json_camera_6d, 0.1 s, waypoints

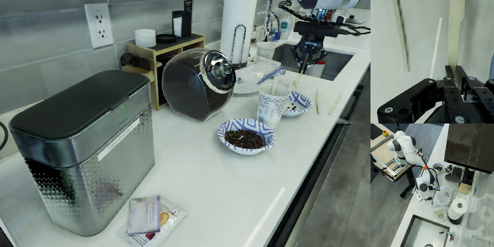R 455 -207 925, -4 86 51, -84 -31 44, 11. Camera 401, 1 -84 -54
{"arm": {"position": [0.455, -0.207, 0.925], "rotation": [-0.536, 0.415, -0.735, -0.843, -0.307, 0.441], "gripper": 0.011}}

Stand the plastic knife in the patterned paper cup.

{"arm": {"position": [0.444, -0.249, 0.868], "rotation": [-0.541, 0.555, -0.632, -0.839, -0.300, 0.454], "gripper": 0.000}}
